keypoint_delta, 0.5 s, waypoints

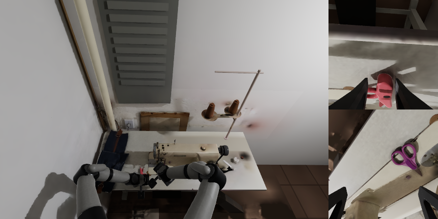R 42 1072 476, 15 96 24, -66 -9 75, 88. L -112 1190 491, -2 94 35, -100 1 -6, 34. Camera 1207, 2 71 71, 100 -3 0

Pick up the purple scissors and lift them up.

R497550497524483587450496491 L500499500495501496504502496
